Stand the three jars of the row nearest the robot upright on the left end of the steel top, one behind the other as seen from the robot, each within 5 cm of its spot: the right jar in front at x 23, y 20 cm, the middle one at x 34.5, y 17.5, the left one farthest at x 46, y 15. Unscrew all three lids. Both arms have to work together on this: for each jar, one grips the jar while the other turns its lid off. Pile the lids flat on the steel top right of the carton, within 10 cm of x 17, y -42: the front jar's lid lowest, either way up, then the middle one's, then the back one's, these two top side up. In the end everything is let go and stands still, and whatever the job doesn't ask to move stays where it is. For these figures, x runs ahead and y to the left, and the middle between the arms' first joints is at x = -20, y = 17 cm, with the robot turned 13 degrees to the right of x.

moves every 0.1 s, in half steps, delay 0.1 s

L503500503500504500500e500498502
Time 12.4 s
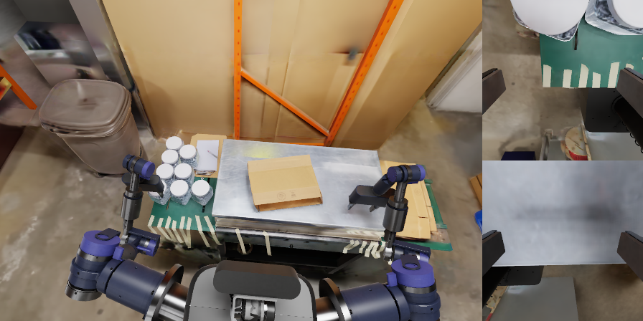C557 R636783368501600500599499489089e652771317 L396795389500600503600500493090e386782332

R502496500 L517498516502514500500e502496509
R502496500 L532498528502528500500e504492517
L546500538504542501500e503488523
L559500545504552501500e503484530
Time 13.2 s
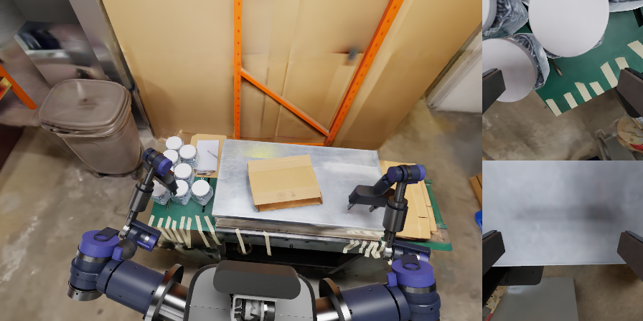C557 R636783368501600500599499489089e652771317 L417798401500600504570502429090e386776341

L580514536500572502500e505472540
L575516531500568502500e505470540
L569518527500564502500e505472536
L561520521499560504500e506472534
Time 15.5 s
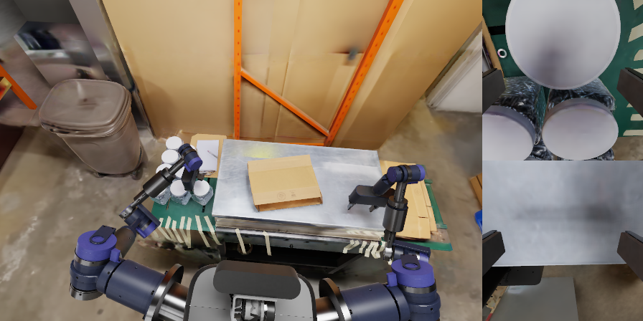C557 R636783368501600500599499489089e652771317 L443810410500600500483500402090e387765354

L498516501
L500508500
L500508498
L502510500
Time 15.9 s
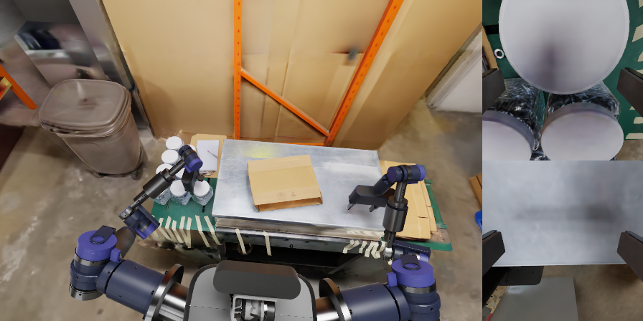C557 R636783368501600500599499489089e652771317 L443812410500600500483500402090e386766354

L502510500
L502510500
L502508499
L502506499
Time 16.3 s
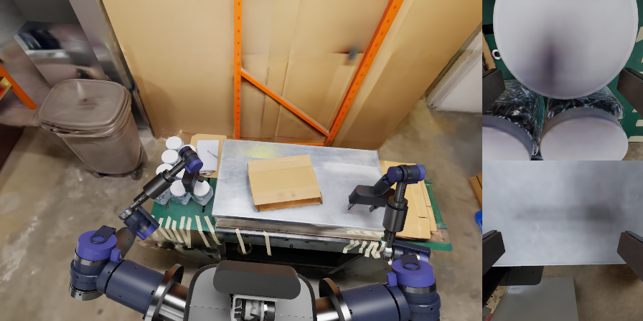C557 R636783368501600500599499489089e652771317 L443814410500600500483500401090e386766353

L504504499
L506504499
L506504499
L506502499
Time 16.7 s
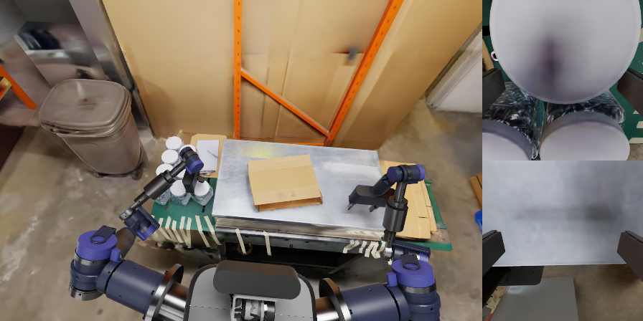C557 R636783368501600500599499489089e652771317 L443815410499600500482500402090e386767353

L506502499
L504502499
L504500499
L504500499
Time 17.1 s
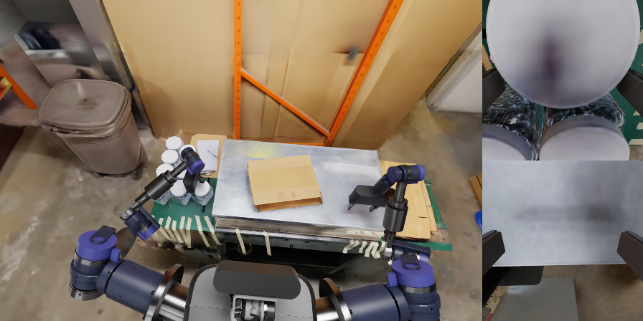C557 R636783368501600500599499489089e652771317 L444815410499600500482499402090e387767353

L504500499
L506500499
L506500499
L504500499
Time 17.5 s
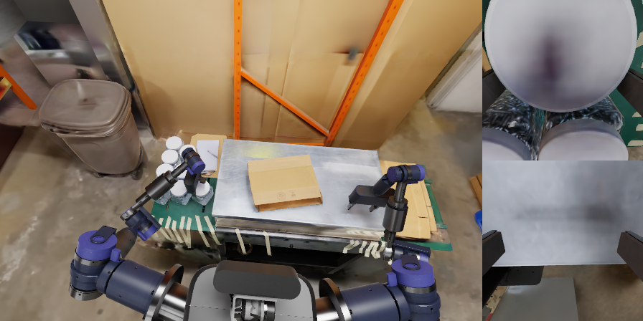C557 R636783368501600500599499489089e652771317 L445815409499600500482499402090e388767353

L506500499
L506502499
hold
L502500500500500500460
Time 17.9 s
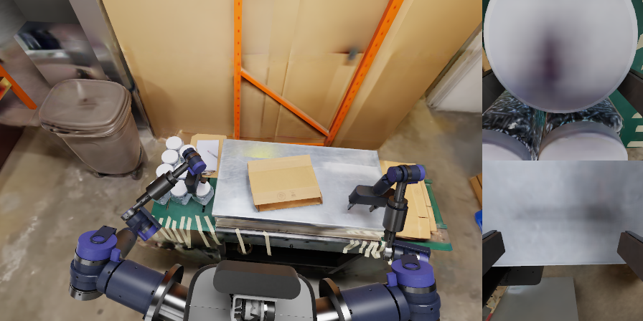C557 R636783368501600500599499489089e652771317 L445816409499600500483500402091e388767353

L502500500500500500460
L502500500500500500460
L500500500500500500460
L500500500500500500460
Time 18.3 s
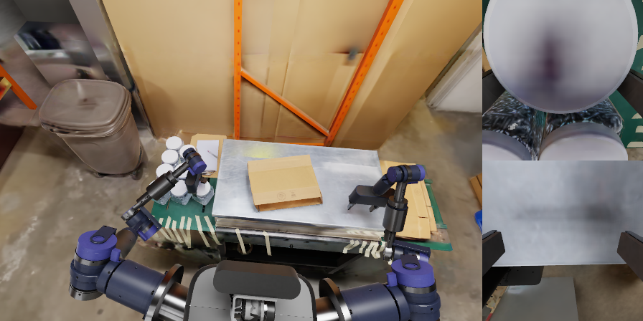C557 R636783368501600500599499489089e652771317 L446816410499600500483500402090e388766354

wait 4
L503488503e498492508
L512454511501500496490e495472530
L516410518e487444552
L515374522503500497490e482418572
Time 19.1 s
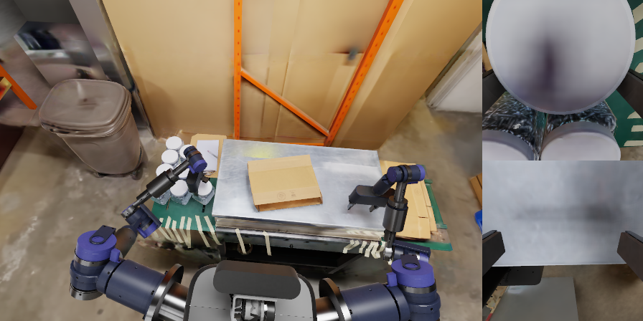C557 R636783368501600500599499489089e652771317 L449807410501600499483499402089e387760359

L510356517e475400576
L499356504e473392569
L488360497e471388561
L482380489499500504490e472398547
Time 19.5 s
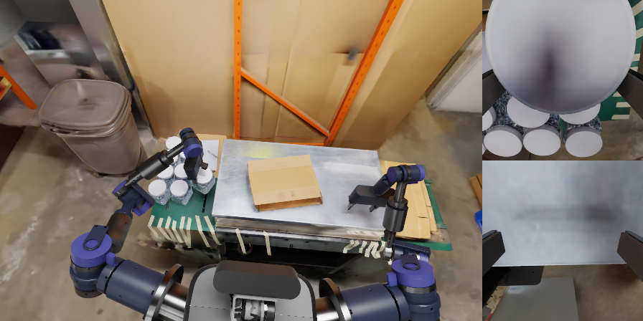C557 R636783368501600500599499489089e652771317 L450778411502600500483500402088e383741372

L480408489e479418534
L485442492e485450519
L492476498e494478507
L498494501
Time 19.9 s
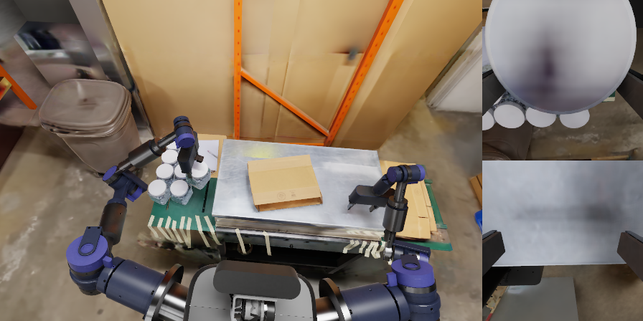C557 R636783368501600500599499489089e652771317 L446766409500600499483499402088e379729378

hold
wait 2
L505500497500498502490e508500502
L520502484500494502490e522506503
L541506469500488502490e536514503
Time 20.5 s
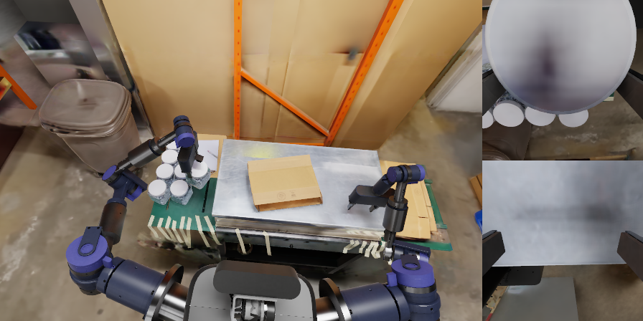C557 R636783368501600500599499489089e652771317 L447766408498600499486499401088e381729378

L557508454500482502490e551520500
L568508442500478502490e564524499
L576508434500478500490e573528495
L579506429500476500490e578530492
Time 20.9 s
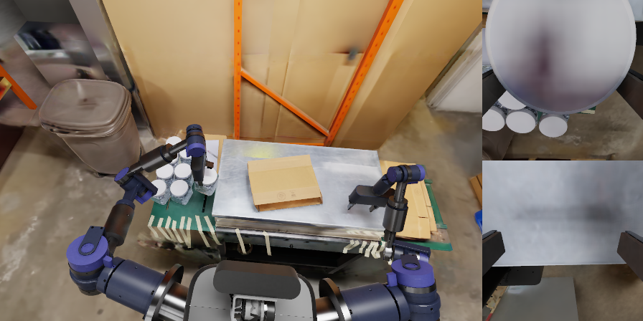C557 R636783368501600500599499489089e652771317 L461767397498600499502499400088e393734378

L576502426500474500490e579528489
L570500426500476500490e576526486
L560498430500478498490e568522484
L550498440500480498490e556520483
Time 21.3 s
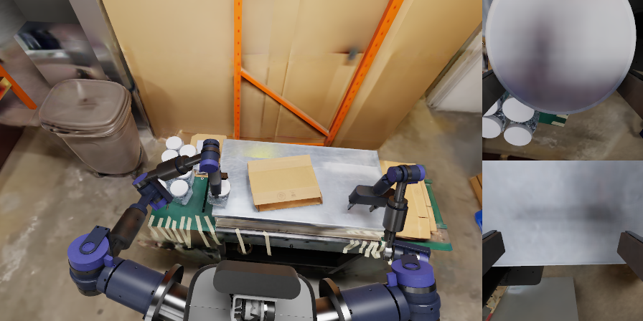C557 R636783368501600500599499489089e652771317 L476767382498600499522499403088e407739375

L538498456500486498490e545514486
L521498474500492500490e525508492
L509498490e511502497
hold
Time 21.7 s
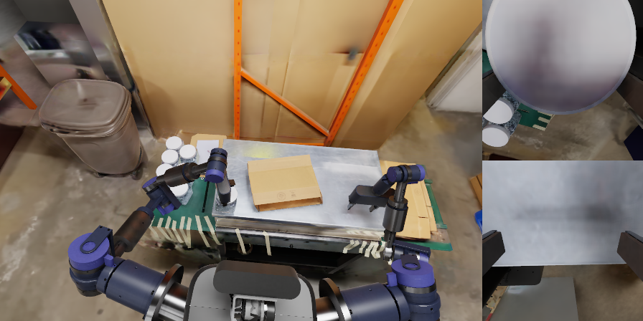C557 R636783368501600500599499489089e652771317 L481767375499600499529499404088e414741373

hold
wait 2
R495490505504496501500 L500512500
R490478508506494501500 L500524500
R492482506504496501500 L498518500
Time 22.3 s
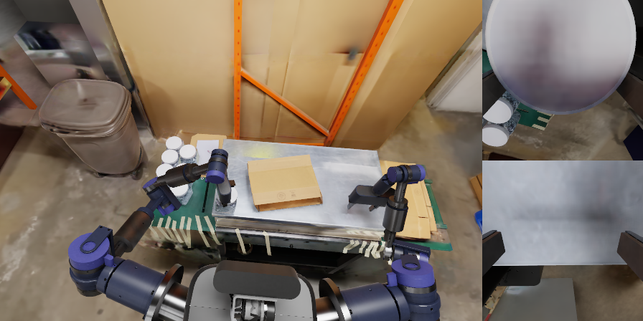C557 R635781369500600502600500492089e653771318 L481769375498600499529499404088e414742372

R492482506506496501500e519486507 L498514500
R490478508508494500500e523484508 L500516500
R495484505504494499500 L500512500
R492484506504494501500 L500508500
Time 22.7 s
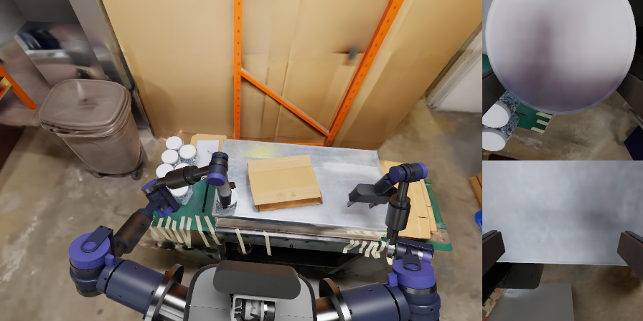C557 R633777370500600506600501495089e655768320 L481772375498600499529499404088e413744372

R490478508508494502500 L500508500
R492482506506496501500e521484505 L500506500
R490484506504494501500e528480505 L500506500
R490480508506492499500 L500508500
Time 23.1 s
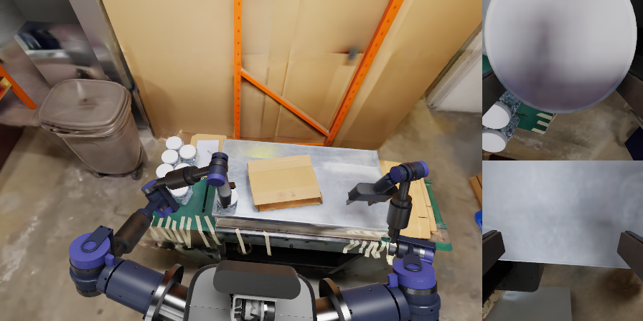C557 R631773371498600510600502499089e656766322 L481772375499600499529500404088e413744372

R492484506506496499500 L500506500
R492484508506496501500
R487480509508494502500e520480509 L500502500
R490484508506496501500e528480505
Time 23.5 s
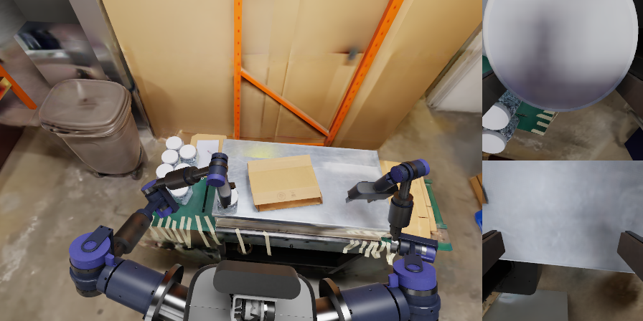C557 R629770373497599515600503503089e658764324 L481773376499600499529500404088e412744371

R494484507504494499500 L500502500500502500514
R489480510506492499500
R490486508504496501500
R490486508506496501500e522482503 L494498499
